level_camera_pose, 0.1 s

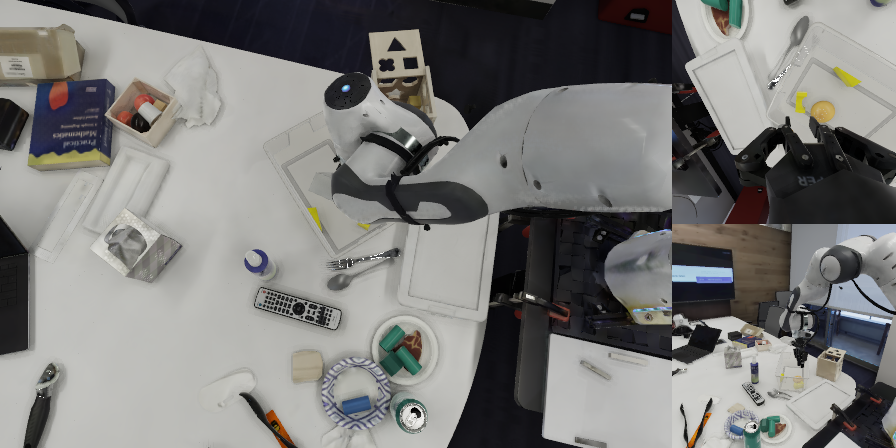R 79 832 293, 19 97 -12, -85 23 48, 38. Camera 992, 0 96 26, 100 0 0
R520708323519597488415523548038

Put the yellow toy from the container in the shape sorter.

R519708323520597488417524550038
